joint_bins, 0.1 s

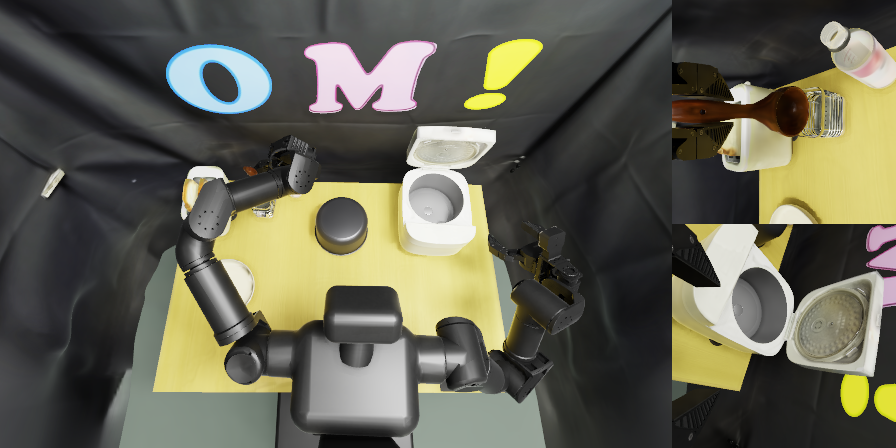R joints 11 -33 -55 -145 7 81 85, 375 -455 284, 77 29 -56, 37 -93 3, 108. L joints 57 151 51 -95 -16 53 -102, 539 307 284, 16 67 -72, -99 13 -9, 25. Camera -25 44 1283, 38 0 -93, 2 -100 0

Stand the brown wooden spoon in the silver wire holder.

128 128 128 128 128 128 128 255 130 136 122 136 139 129 135 0
